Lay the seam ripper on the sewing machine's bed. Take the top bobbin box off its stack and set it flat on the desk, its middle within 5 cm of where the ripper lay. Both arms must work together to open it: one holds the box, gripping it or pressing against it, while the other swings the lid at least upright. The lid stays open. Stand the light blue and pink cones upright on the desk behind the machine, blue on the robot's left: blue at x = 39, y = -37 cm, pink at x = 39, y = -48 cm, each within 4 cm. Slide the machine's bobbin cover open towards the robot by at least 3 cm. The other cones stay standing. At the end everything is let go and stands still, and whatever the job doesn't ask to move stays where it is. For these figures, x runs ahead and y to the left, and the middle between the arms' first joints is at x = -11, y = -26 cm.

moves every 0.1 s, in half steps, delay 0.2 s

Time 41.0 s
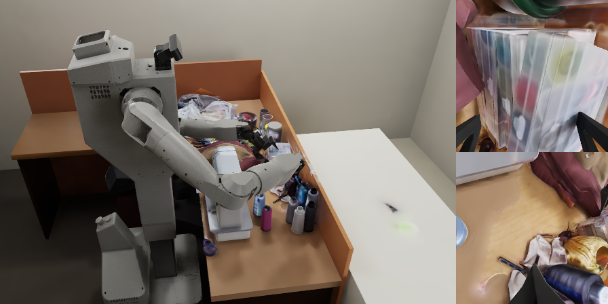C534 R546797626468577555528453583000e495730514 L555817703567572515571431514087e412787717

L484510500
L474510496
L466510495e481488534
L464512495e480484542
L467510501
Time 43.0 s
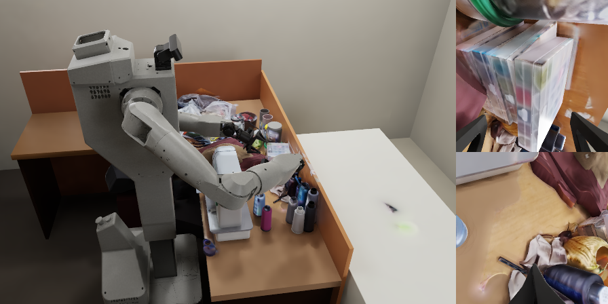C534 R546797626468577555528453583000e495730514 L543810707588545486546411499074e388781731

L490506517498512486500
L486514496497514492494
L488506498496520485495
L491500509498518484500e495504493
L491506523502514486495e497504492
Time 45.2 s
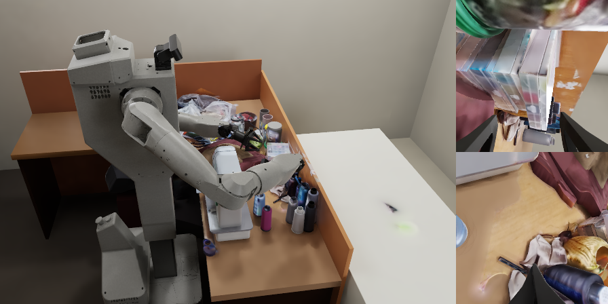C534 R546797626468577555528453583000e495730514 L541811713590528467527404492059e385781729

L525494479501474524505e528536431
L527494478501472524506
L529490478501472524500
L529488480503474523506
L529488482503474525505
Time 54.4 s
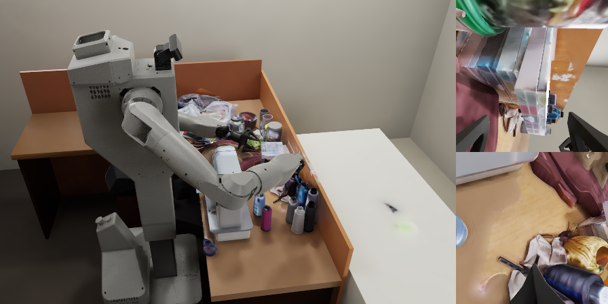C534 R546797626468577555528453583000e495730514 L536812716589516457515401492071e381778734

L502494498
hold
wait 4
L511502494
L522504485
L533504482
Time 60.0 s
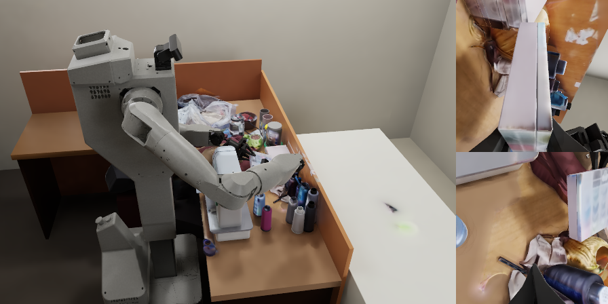C534 R546797626468577555528453583000e495730514 L528808677586536464538407498029e374786713

L497514439493492517490
L497528451496494514490
L497544461499496510490
L501546480501498506490
L501542490
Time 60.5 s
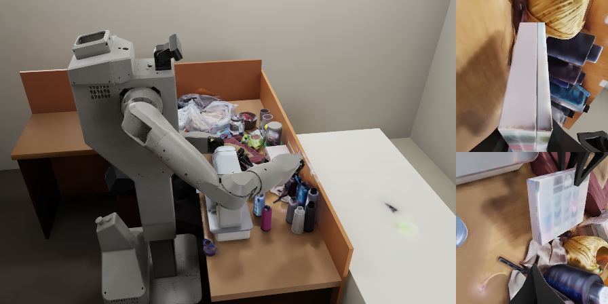C534 R546797626468577555528453583000e495730514 L526815662582547467551414505029e374790701

L504530499
L504522501
L504512501500498500524
L502506500500498502524e502502488
L500504498502500502517
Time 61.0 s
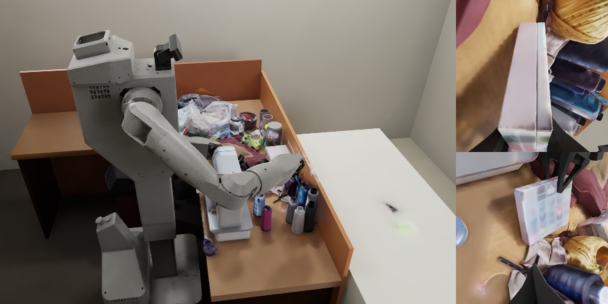C534 R546797626468577555528453583000e495730514 L526823661582549469553415505032e374791698

L498506500
L498506502
L498506502
L498506502
L492514497512508504500
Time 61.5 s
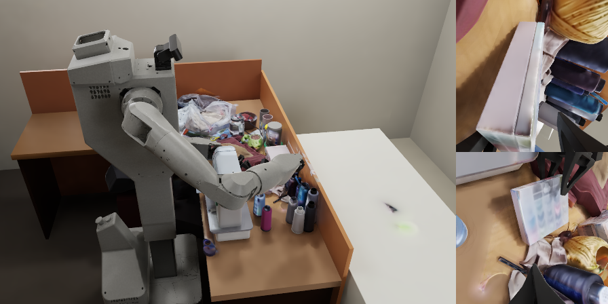C534 R546797626468577555528453583000e495730514 L526824660582549469553415506052e375791698

L487524492521516507500
L489524492525520508500
L494522499523516505500
L496520499522514503500
L494524499520514505500
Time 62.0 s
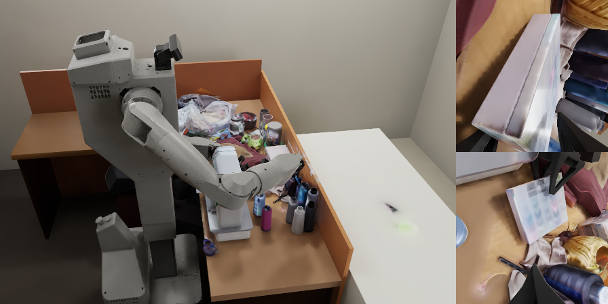C534 R546797626468577555528453583000e495730514 L523829658575558469557419487052e376790702

L488516502514510504500
L483506508506504501500
L476506511
L468508510
L468500512
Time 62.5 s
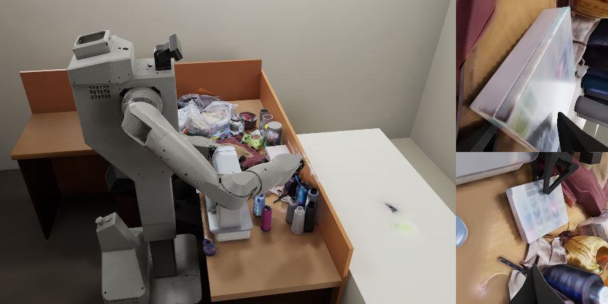C534 R546797626468577555528453583000e495730514 L521831659573561469556421476052e377789706

L468490514e469490504
L472474510e473492502
L477460503
L488472500
L494492499
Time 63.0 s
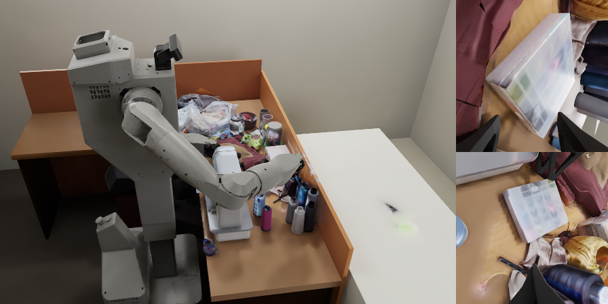C534 R546797626468577555528453583000e495730514 L515825661572562470557422475052e372788708

L495506503
L495506503
L496506501
L496506501
L496504501
L498504500
hold
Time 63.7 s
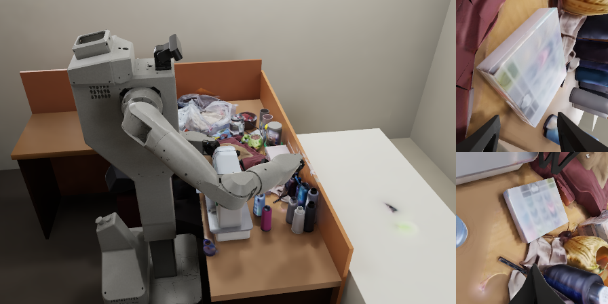C534 R546797626468577555528453583000e496730514 L515823661573562469556421475052e371787708

hold
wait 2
R502512527496494497500 L500498498507512495500
R506522555491486495500 L500498498514524488500
R503518561493486495500 L502500502514522490500
R498516568495486495500 L505500507514520490494
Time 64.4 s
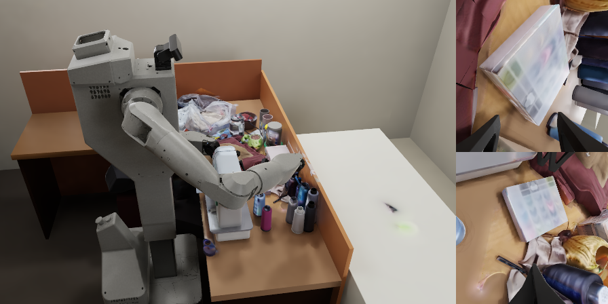C534 R548799629468579552526455585000e498731518 L514824660572561466552421468052e371786711

R501522565491484495500 L506496503514526486494
R505522547491488495500 L506496499510520487500
R507520551491488495500 L505500507514520490500
R503522563491484495500 L504498501514526488500
R504518555493486495500 L504494499510522489500
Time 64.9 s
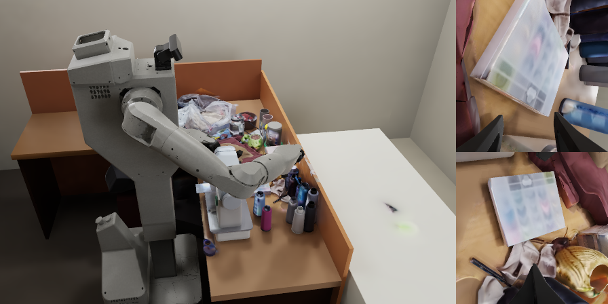C534 R548804643466584542514460591000e505733535 L514825661570559460538421451046e374783722

R498524556495488495500 L505496507514522488494
R502538555491486495500 L504500503518528484494e519486533
R506534531492492497500 L504498503512520490500e515492522
R501536522496496499500 L506498503509518491500
R495548520498494500500 L503498496514526486500
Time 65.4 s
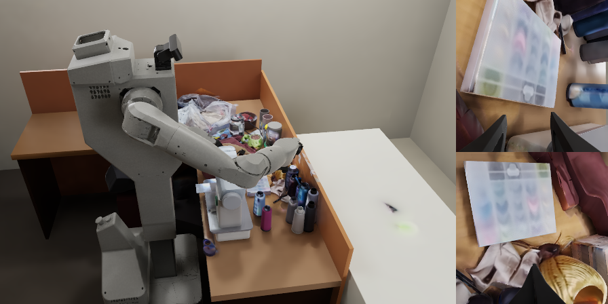C534 R549810654466588533503466594000e508735549 L514824659567557452519425437040e378780729

R501564508 L504498501519532482493
R496568499 L507498507518532484493
R492564501 L507496507518532484493
R492558501 L509494505519532482500
R496546501 L506496503519534482495
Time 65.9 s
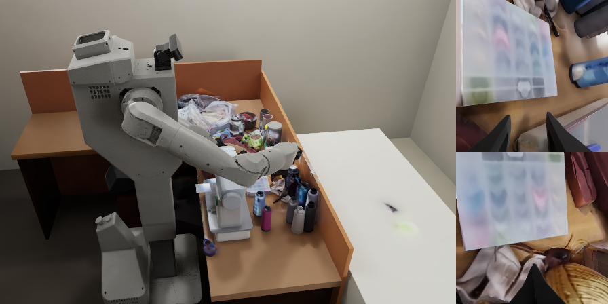C534 R550822657466589530500468595000e508740557 L513825658560556443494432427031e384776737

R496540501e486526516 L505498505519532482500
R496536499e486524514 L509496507519532482500
R492536501 L509496505519532482500
R494522501 L510496503519532482494
R496510499 L510494503519532482494
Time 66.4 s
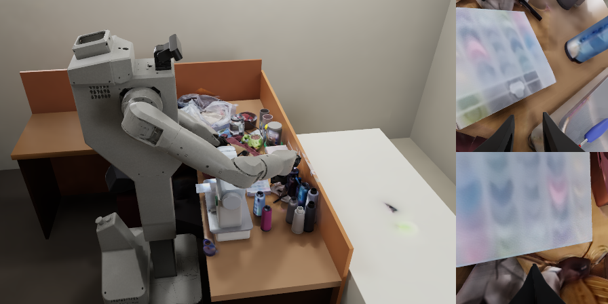C534 R549833657465589530500468595000e505745561 L513825657550558435459450424026e394770747

L508494503518532484494
L509494505518532484500e536484517
L511494506519532482495e534484515
L508498501519530482500
L506500499518532484495
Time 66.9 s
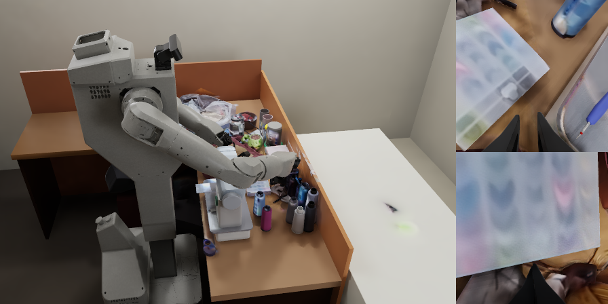C534 R549834658465589530500468595000e504746562 L513825657539562432434467432015e402766752

L508500501516532484500
L516502500517532482500
L517510496519530481500
L515516492517530482500
L514516490514528486500
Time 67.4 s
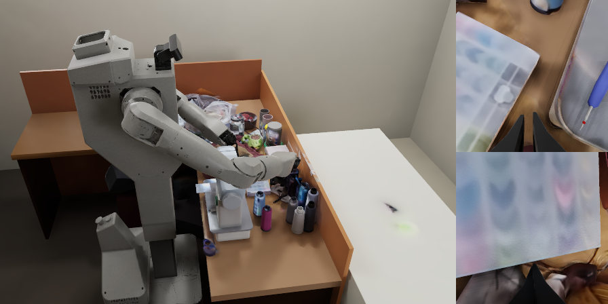C534 R549834657465589530500468595000e504746562 L512828656529569433414487450008e411762754

L513508492510520489500
L513502492503510492495
L507508495500504498495
L503514496
L499514494500504500500
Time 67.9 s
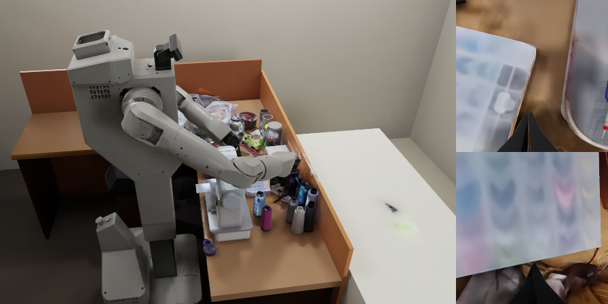C534 R549834657465589530500468595000e504746562 L514832655524572435406500465001e417761754

L499512494
L503510494500504498500
L503504496
L503498496
L503496496
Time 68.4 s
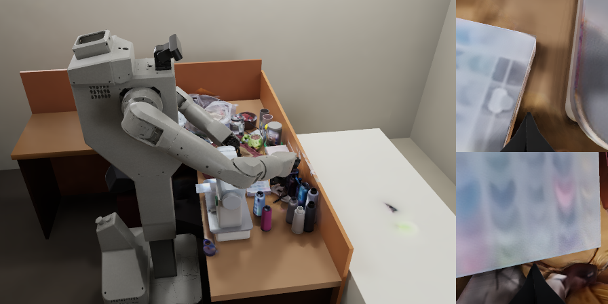C534 R549834657465589530500468595000e504746562 L514836655523573436406500466000e418762753

L501496496
L503496496
L501498496
L501498496
hold
hold
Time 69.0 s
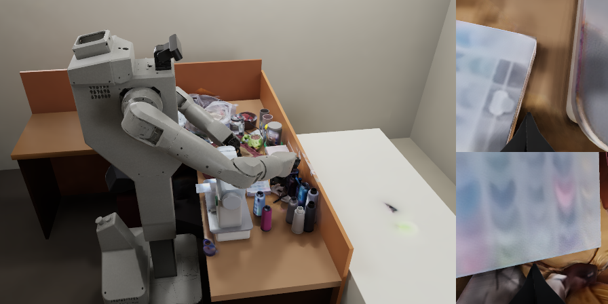C534 R549834657465589530500468595000e504746562 L514836655523573435406500467000e418763752

hold
R496500497 L506500499
R493502495 L511500495
R493502493 L513500494
R491502495 L513500494
R495504491 L513500494
R499504492 L515502496
R499504496 L517500496
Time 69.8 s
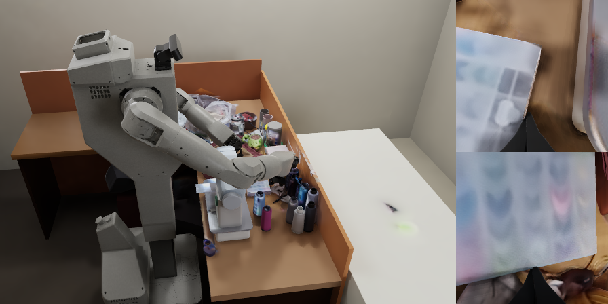C534 R547834658465589530499467594000e504746561 L516835653522572435405500468000e420763751

R496504497 L519500497
R496502499 L514498500
R494504499 L514494502
R498502500 L514484504502494498500
R500502500 L514474504501488496500
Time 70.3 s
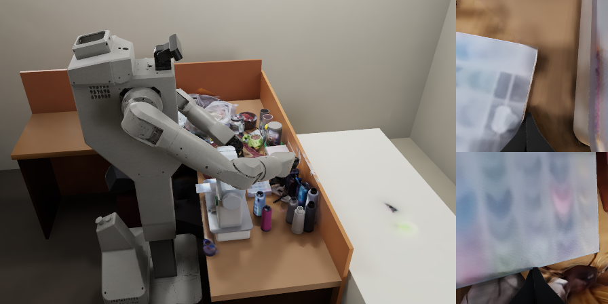C534 R548834657466589530500467595000e504746560 L517836651521572434405499469000e421764750

L515468506499478496500
L515470506497472495500
R500498502 L512476512499470496500
R508492503 L510480514501470496500
R512490500 L510478514501470496500
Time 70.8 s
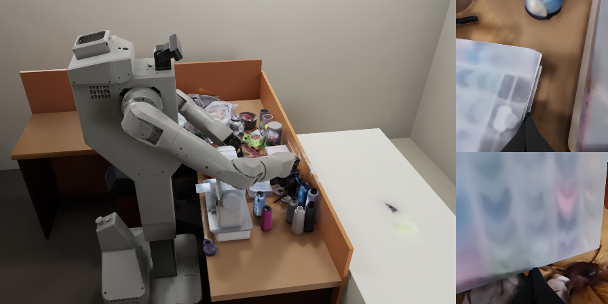C534 R549834657466589531500467594000e504746560 L519829650532570436411499454000e417766749

R516486500 L510478512499470496500
R513472494504502501500 L509482507498468498500e459526478
R507458483508504503500 L507488505498468498500e458530472
R496462461509504505500 L507490497498474498500
R492474440511506506500 L512490504498476498500
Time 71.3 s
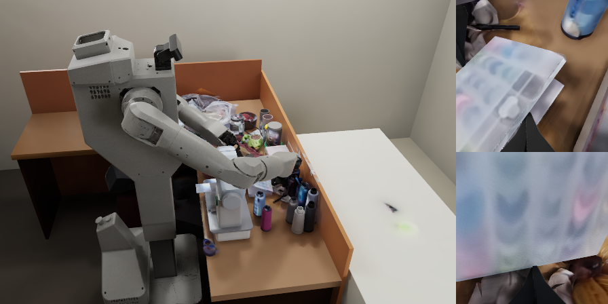C534 R550831655465589530500468595000e504745557 L522822652549569446426500433000e410769747

R493488434510506503500 L521480509500486498500
R495500435506506503500 L510484501
R498500447504504503500 L504492499
R495500463507506505500 L508490501
R495498475511508506500 L510490501
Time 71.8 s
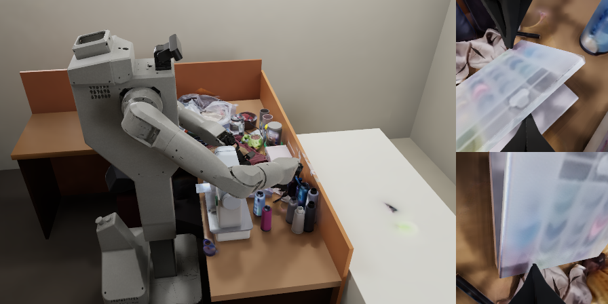C534 R548828642463585538505461592000e502744544 L525819653556567452434502425000e407773744

R495498481511508506500 L508490501
R495502481509506505500 L506492499
R500502484506504503500e498492484 L504494501
R497504490508506503500e498494486 L506492501e513490510
R493506493509506505500 L510490501e516488512
